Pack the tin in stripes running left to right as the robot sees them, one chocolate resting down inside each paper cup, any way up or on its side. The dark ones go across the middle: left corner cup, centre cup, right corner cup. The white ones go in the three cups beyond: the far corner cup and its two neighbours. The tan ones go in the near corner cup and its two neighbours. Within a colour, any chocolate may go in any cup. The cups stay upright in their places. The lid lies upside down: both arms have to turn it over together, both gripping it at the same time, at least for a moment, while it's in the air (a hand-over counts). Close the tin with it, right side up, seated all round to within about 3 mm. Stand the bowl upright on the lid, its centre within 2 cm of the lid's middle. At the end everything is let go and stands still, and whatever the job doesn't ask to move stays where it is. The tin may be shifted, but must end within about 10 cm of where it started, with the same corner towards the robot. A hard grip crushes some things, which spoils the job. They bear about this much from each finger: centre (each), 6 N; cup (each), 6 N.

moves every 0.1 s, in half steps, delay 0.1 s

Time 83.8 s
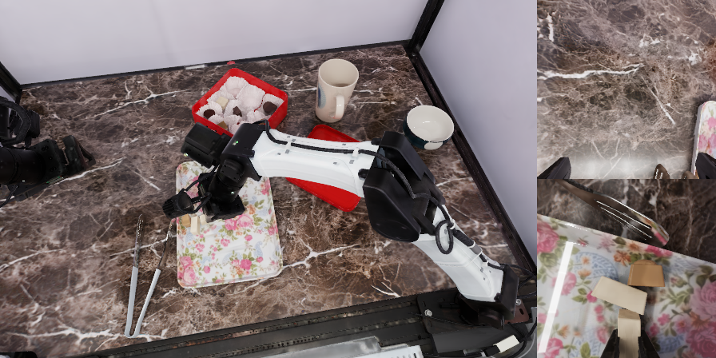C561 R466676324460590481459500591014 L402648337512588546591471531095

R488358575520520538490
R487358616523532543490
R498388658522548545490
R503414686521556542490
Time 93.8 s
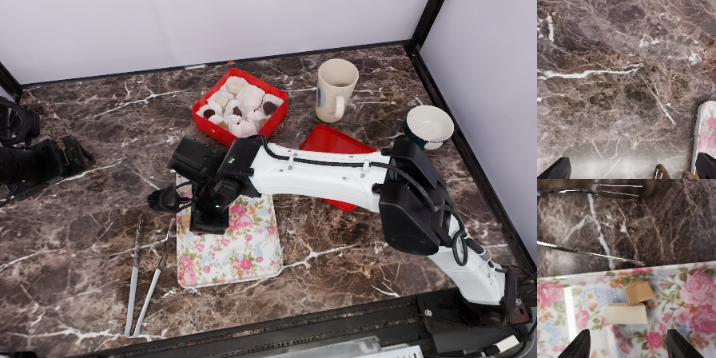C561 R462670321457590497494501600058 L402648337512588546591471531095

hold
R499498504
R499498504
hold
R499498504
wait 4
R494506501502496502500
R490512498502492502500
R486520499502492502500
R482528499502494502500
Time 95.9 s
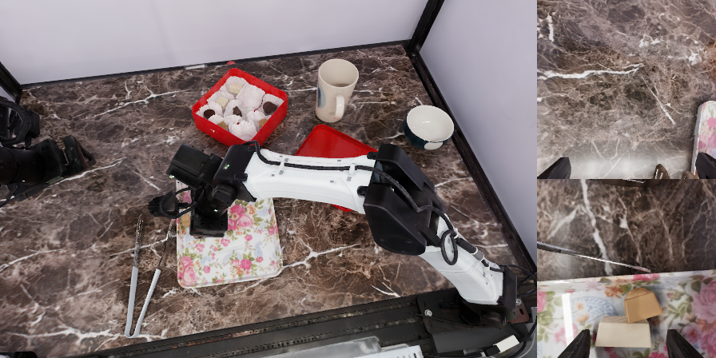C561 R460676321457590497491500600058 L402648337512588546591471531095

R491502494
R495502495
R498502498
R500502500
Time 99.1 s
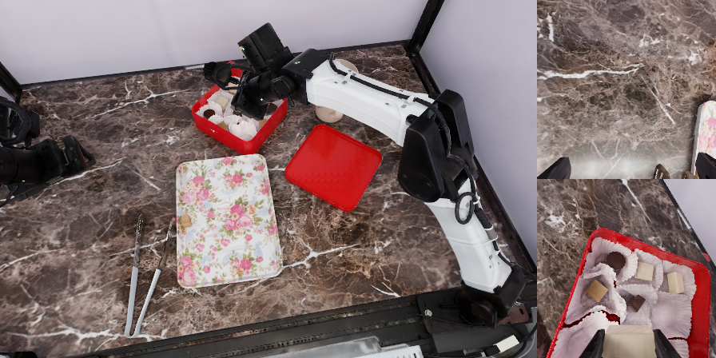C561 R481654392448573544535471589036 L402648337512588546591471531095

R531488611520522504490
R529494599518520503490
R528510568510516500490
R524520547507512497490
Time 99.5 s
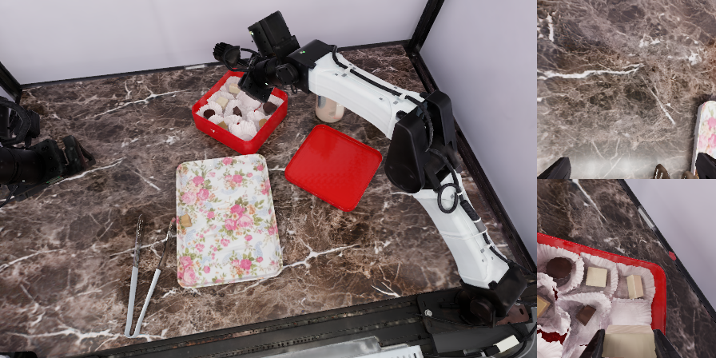C561 R484655406450569553542466584036 L402648337512588546591471531095

R519512532505508497490
R514500523504506499490
R513486521506506499490
R513482521508506501490
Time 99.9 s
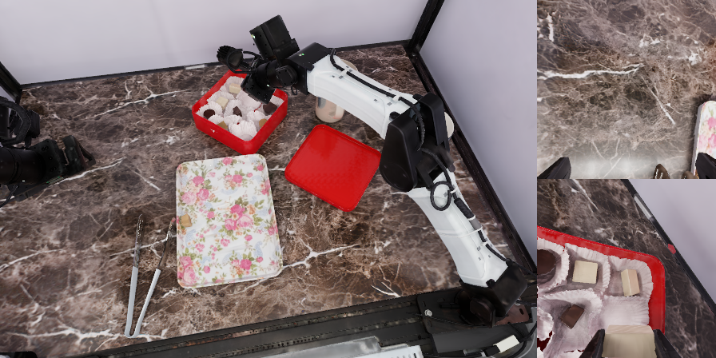C561 R484658407452571552542467584036 L402648337512588546591471531095

R513482521508506501490
R513484521508506501490
R511484518508506501490
R507484516506504501490
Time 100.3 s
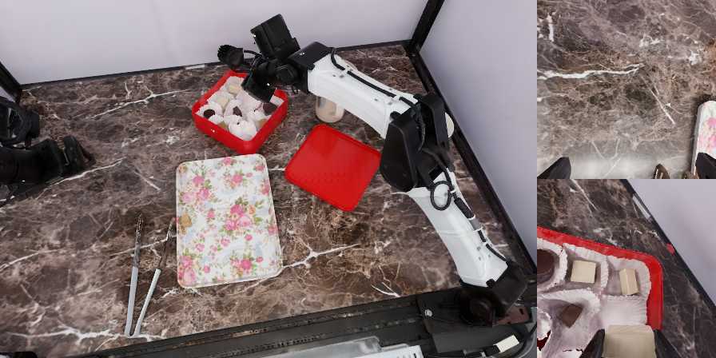C561 R485658408453570553543466584036 L402648337512588546591471531095

R502486511506502501490
R499488504
R496488501
R496490499
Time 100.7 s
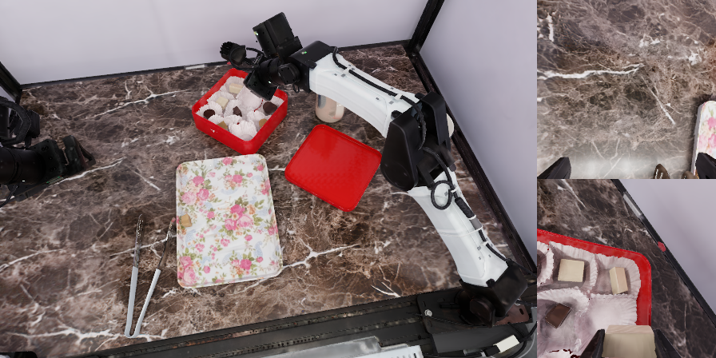C561 R486657410454569555544464582036 L402648337512588546591471531095

R496492497
R496494497
R499496496
R498494498
R498494498
R498496498
R500496498
R500496498
R502496498
R500496498
R502496498
R500494498
R500494500
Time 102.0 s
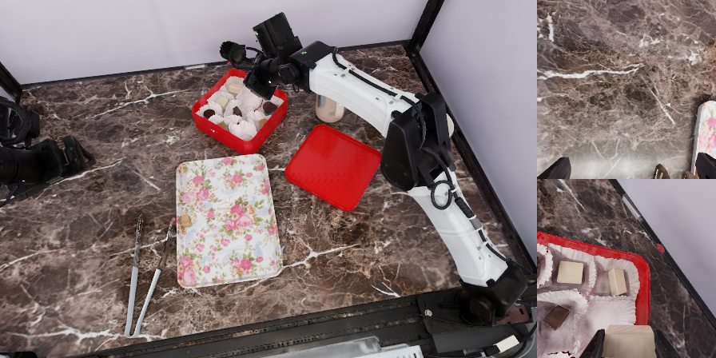C561 R486658410454569555544464582036 L402648337512588546591471531095

R500492500
R500492500
R500514500498500500490
R500536498494500497490
R503554496493500495490
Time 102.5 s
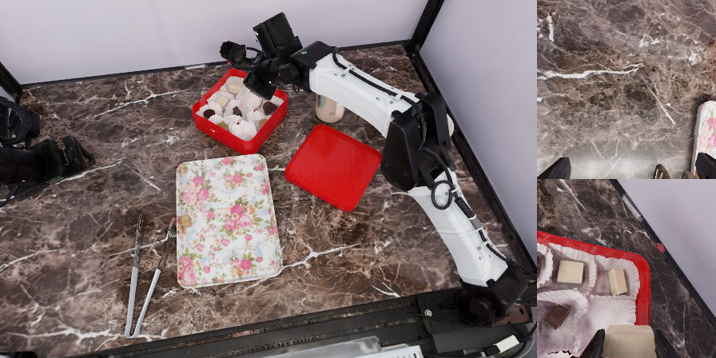C561 R486657410454569555544464582036 L402648337512588546591471531095

R501570494489500492490
R501578494489500492490
R501584494489500492490
R503582496489500492490
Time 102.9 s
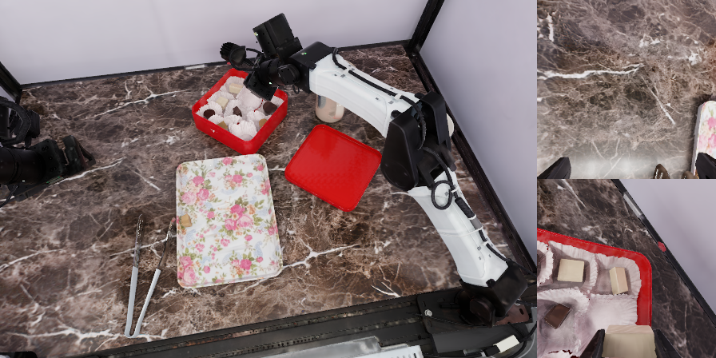C561 R486658410454570555544464582036 L402648337512588546591471531095

R503582496489500492490
R501580496489500492490
R501580496489500492490
R501580496489500492490
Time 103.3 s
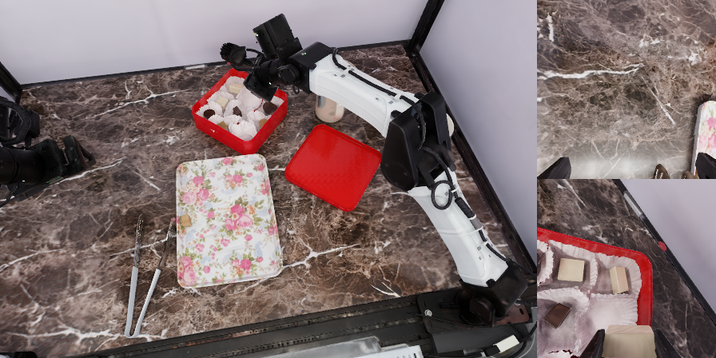C561 R486659410454570555544464582036 L402648337512588546591471531095

R501572496489500492490
R500546498493500495490
R498512500
R498484502
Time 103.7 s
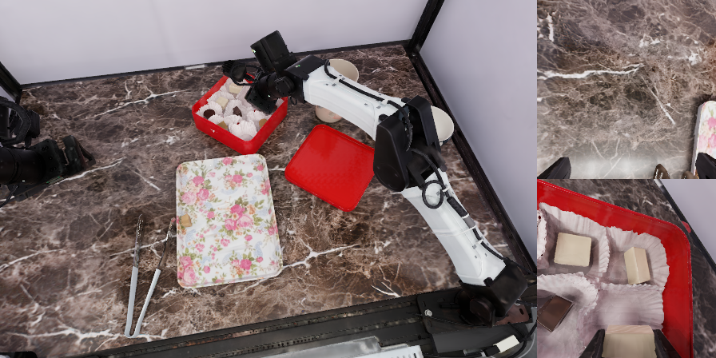C561 R487672409458575551542467584036 L402648337512588546591471531095

R498474502
R500482500
R500486498
R500486498
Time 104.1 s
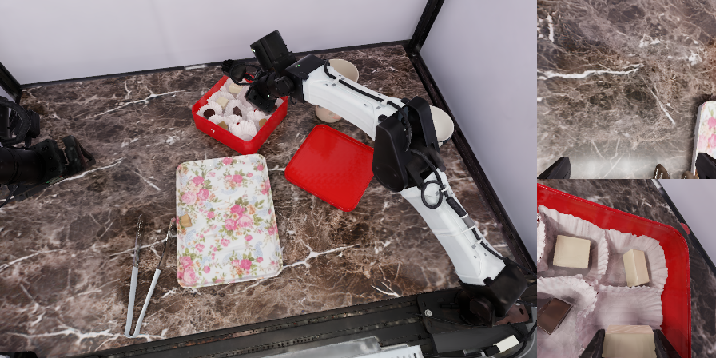C561 R487670409457575551542467584036 L402648337512588546591471531095

R500486500
R500486500
R500486500
R498486500
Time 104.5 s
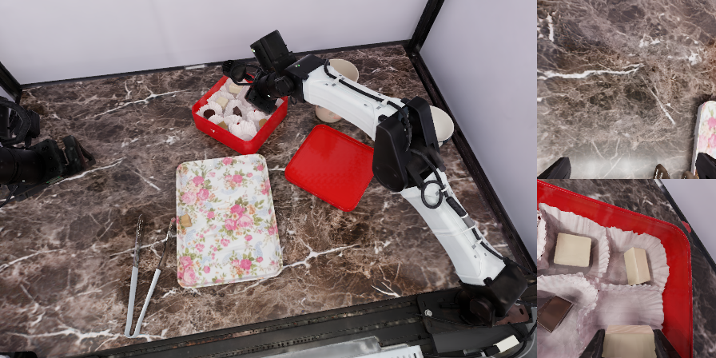C561 R487671409458575551542467584036 L402648337512588546591471531095

R500486502
R500486502502500502514
R500486502502500502506
R498488500502500502506
R498490500
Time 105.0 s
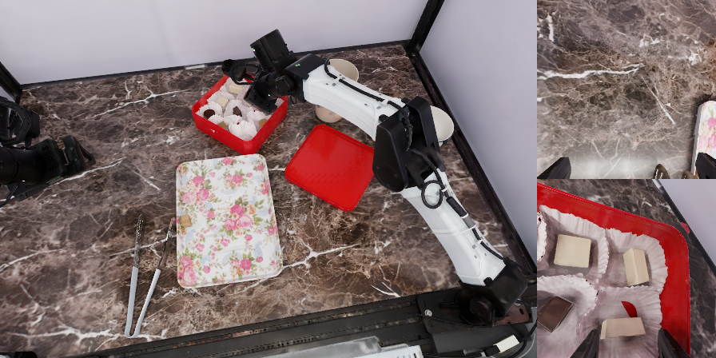C561 R487669409457574551542466584042 L402648337512588546591471531095

hold
R500508500
R500514498
R500490498502500502500
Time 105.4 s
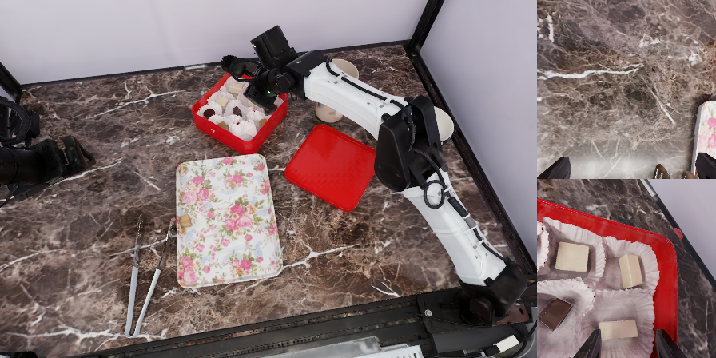C561 R487667409457574552543466584042 L402648337512588546591471531095

R500466498506500503500
R496434499509500508500
R489400502514500511500
R485396491514498513500
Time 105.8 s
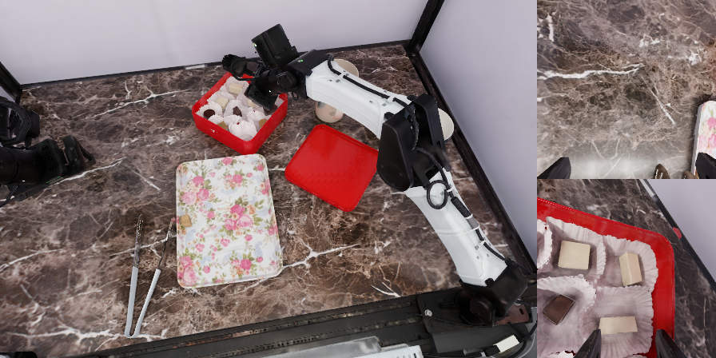C561 R487662409456572553543465583042 L402648337512588546591471531095

R480406474510494510500
R470436432501482504500
R455466390492470501500
R442498349481458494509
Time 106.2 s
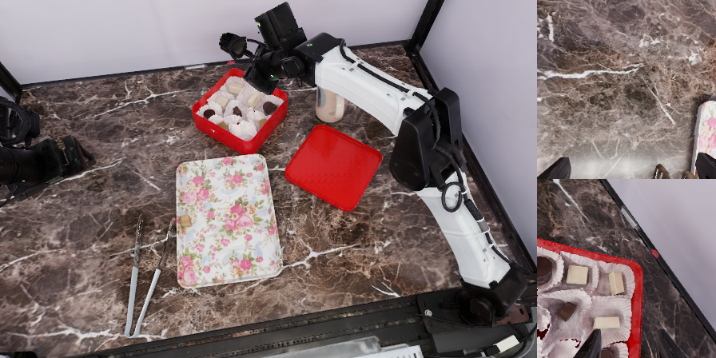C561 R486648403451568554542464584042 L402648337512588546591471531095

R434514325477448492509
R436526316474444489506
R445540311472444487500
R451548312470444486500
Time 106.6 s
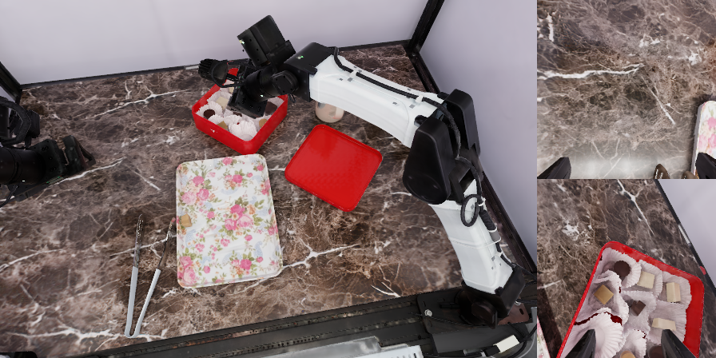C561 R475648378442574534519473594050 L402648337512588546591471531095

R455556311470444484500
R456562315470446484500
R459566320472448485500
R465566335472452487500
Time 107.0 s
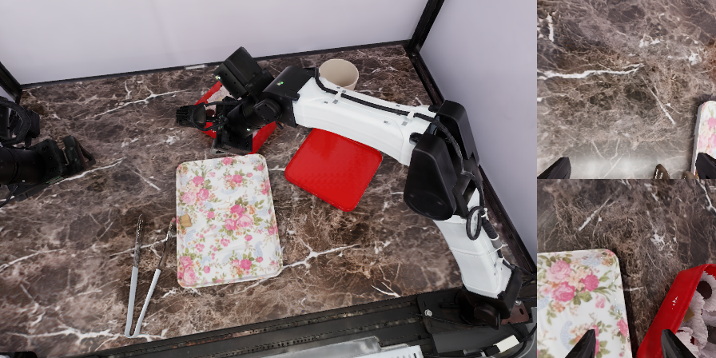C561 R467653353440579510494484598050 L402648337512588546591471531095

R471570348474456487500
R474576371476462487500
R478588388478468486500
R480602409480474484500
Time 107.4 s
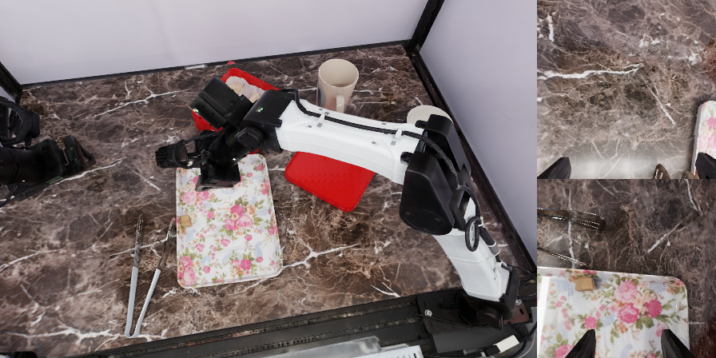C561 R461655334440579493476490597050 L402648337512588546591471531095

R481612425483480483500
R481608446487486483500
R480592462490490488500
R476578473491492492500
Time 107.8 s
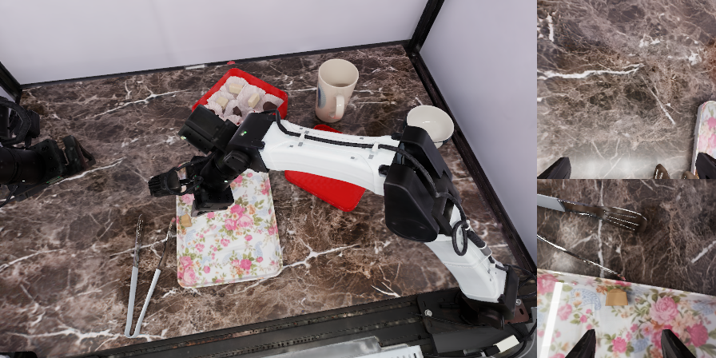C561 R458665326445582486470496595050 L402648337512588546591471531095

R476570477493494495500
R473570479495494495500
R476572475495494495500
R480564476493496495500
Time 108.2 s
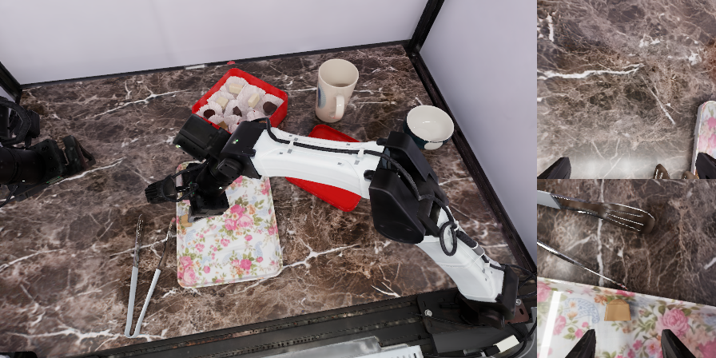C561 R455669326445582485469497595050 L402648337512588546591471531095

R487554479493496495500
R491546484495498495500
R492542486495498495500
R494544487495498495500
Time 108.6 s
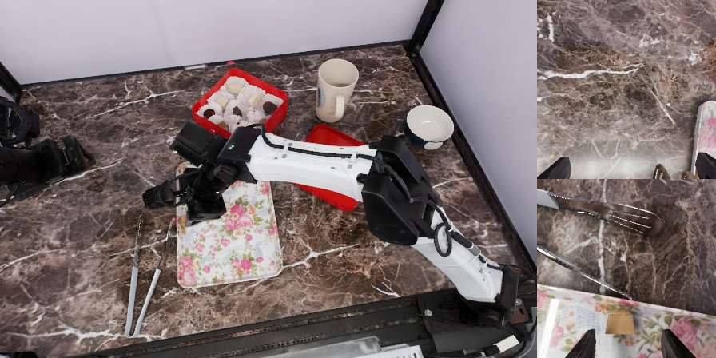C561 R454671325445582484468496595050 L402648337512588546591471531095

R495544485493498495500
R497542485493498495500
R501532486495498495500
R499514492
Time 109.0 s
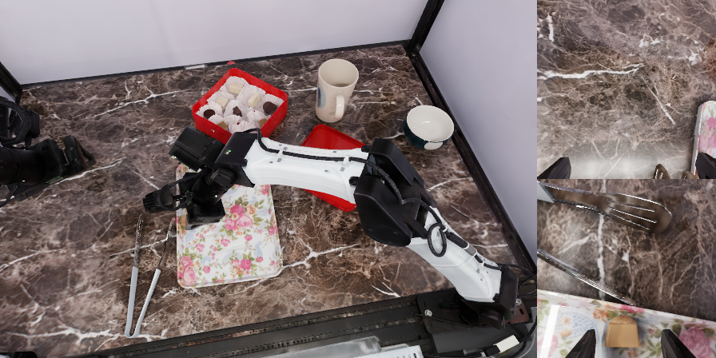C561 R454677323447583482467499595050 L402648337512588546591471531095

R498496498
R500492502
R500494502
R502496502
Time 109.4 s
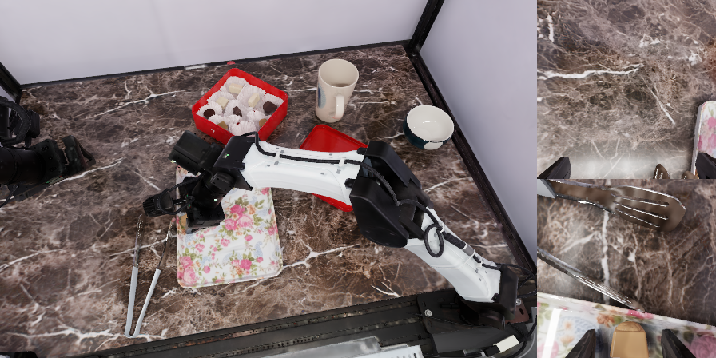C561 R454677323447583482467500594050 L402648337512588546591471531095

R502496502
R502496502
R502496502
R502496502
R502496502
R502496502
R502496502500500500460
R502496502500500500460
R502496502500500500464
R502496502500500500477
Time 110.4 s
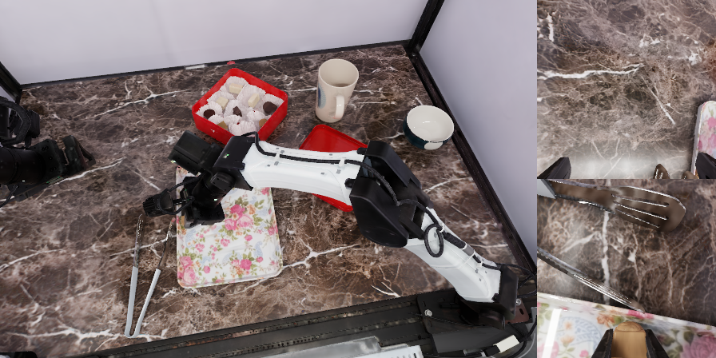C561 R454677323447583482467500594024 L402648337512588546591471531095

R502496502500500500477
R502496500500500500477
R498468500503500507490
R494438501504500511490
R496408513507504516490
R499380526509510520490
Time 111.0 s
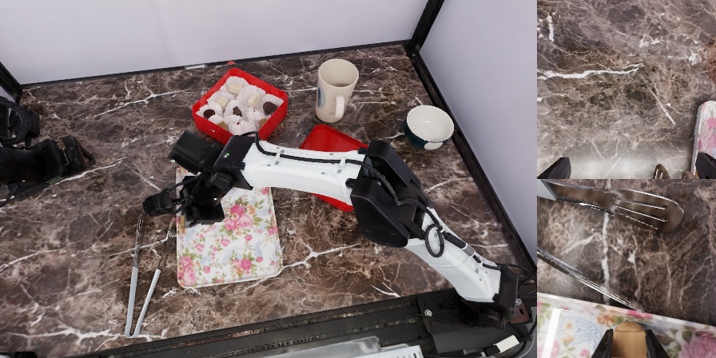C561 R453674323446582482467499594024 L402648337512588546591471531095

R520378560507530518490
R540392593504548511490
R563430635500570502490
R574460664497584495490
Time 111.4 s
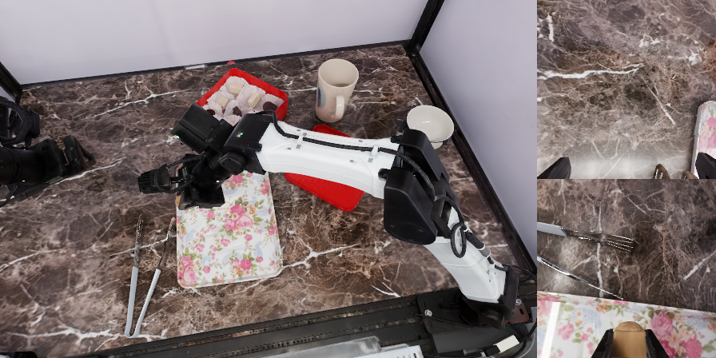C561 R456656331437578492481495598024 L402648337512588546591471531095

R581484671494590489490
R584496666492592486490
R581494649493588484490
R574490639492584486490
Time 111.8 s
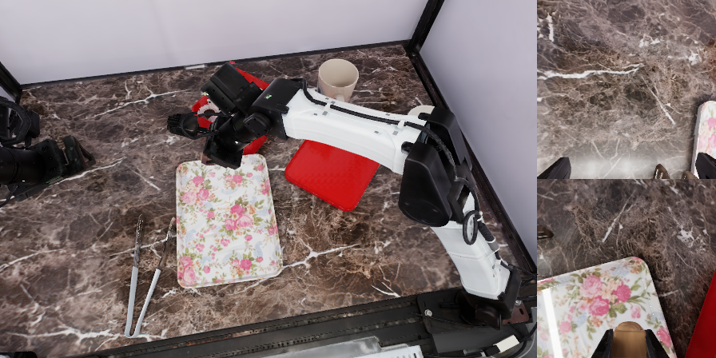C561 R468653356443581514522499598024 L402648337512588546591471531095

R569504626492576486490
R569534614489570482490
R567566591486560477490
R561576576484552475490
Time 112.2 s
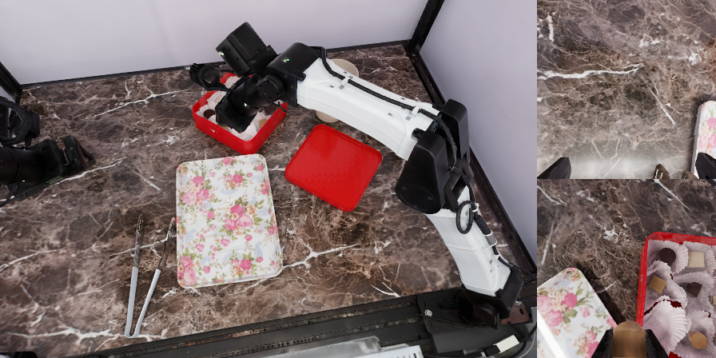C561 R475648374450581529552501585024 L402648337512588546591471531095

R550576552486538477490
R539570533489528480490
R531560518493518482490
R525548511497512485490
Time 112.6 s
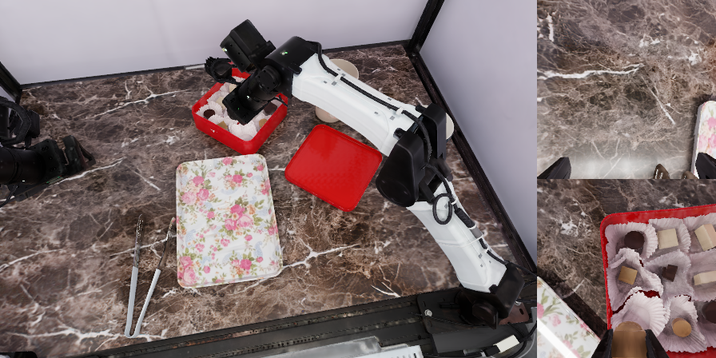C561 R479654379459586530563503578024 L402648337512588546591471531095

R516536513500510488490
R514530515502508490490
R512530514501508492490
R512532512499508492490
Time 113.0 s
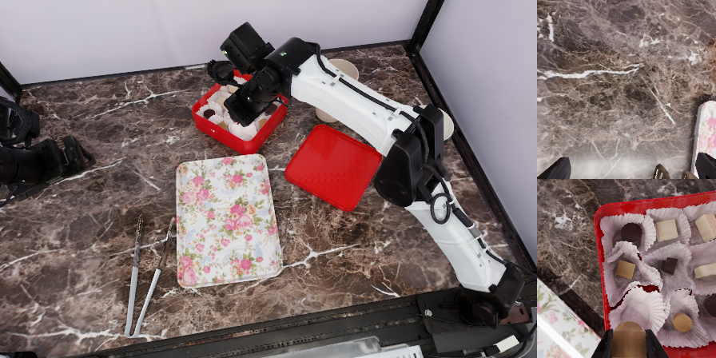C561 R480655379460587530564502577024 L402648337512588546591471531095

R510532510499506492490
R509528508499504494490
R507514505
R505496505
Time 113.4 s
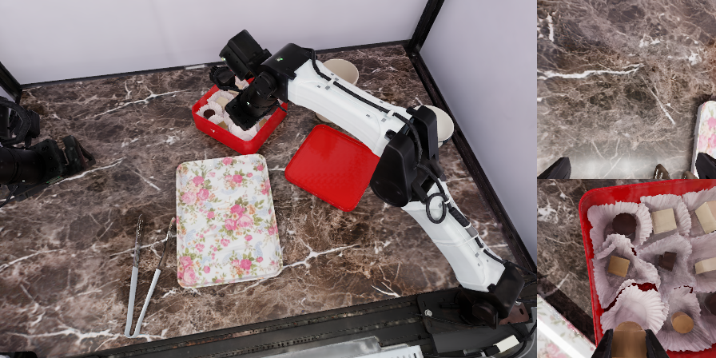C561 R481660380465588530566500575024 L402648337512588546591471531095

R502490502
R500490500
R498490498
R498492498
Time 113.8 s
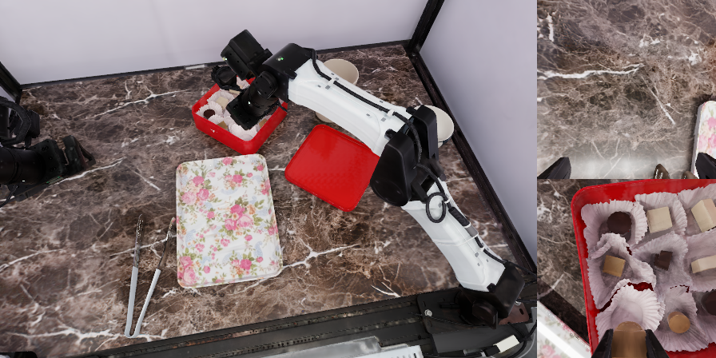C561 R482660381465588531566500575024 L402648337512588546591471531095

R498492498
R496488497
R496482501
R496482501
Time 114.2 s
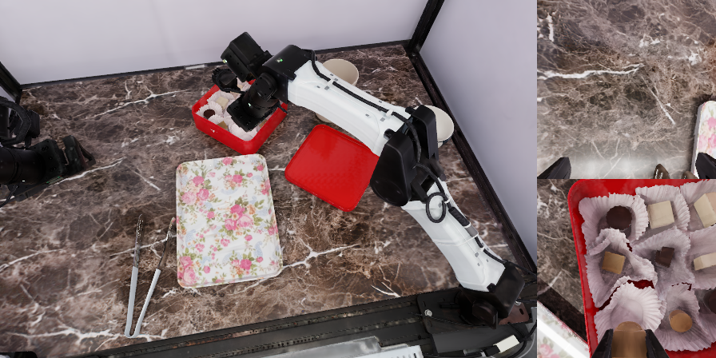C561 R482661380466589530566500575024 L402648337512588546591471531095

R496482501
R498512500500500498490
R502544498495500493490
R503556496494500491490
R503566496492500490490
R503566496492500490490
R503564496492500490490
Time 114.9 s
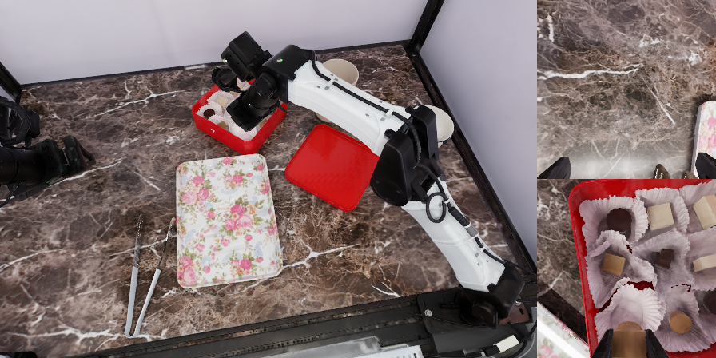C561 R482662381466589530566500575024 L402648337512588546591471531095

R503558496494500491490
R503550496493500493490
R501546496495500493490
R501546496495500493490
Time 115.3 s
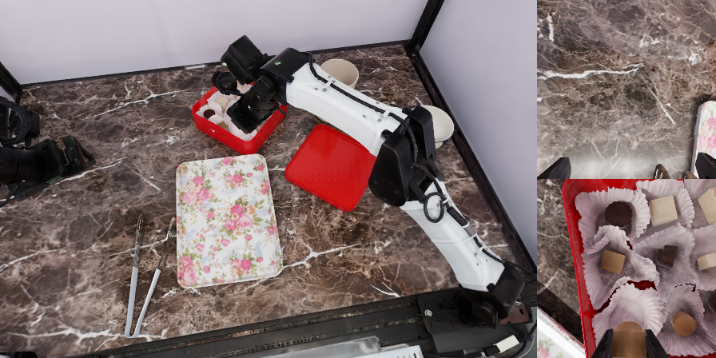C561 R482664380467590529566500575024 L402648337512588546591471531095

R501544496495500493490
R500532498497500495490
R500512500
R500492502
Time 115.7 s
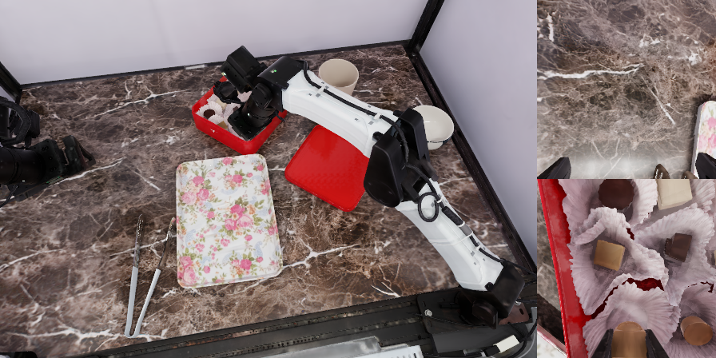C561 R483671380470592526566500575024 L402648337512588546591471531095

R498484502
R498484502
R498484502
R499484504
R498486502
R498486502
R498486502
R500486502
R500488502
R498488500502500502514
R498488500500500502506
R500488500500500500506
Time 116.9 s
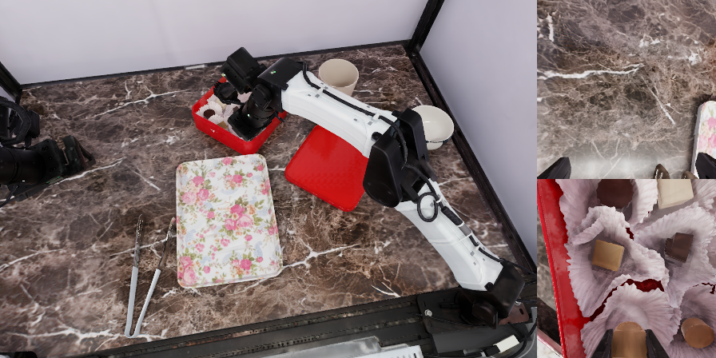C561 R482670380470591527566500575033 L402648337512588546591471531095

R500494500
R503502496
R507514493
R510524492495500495500
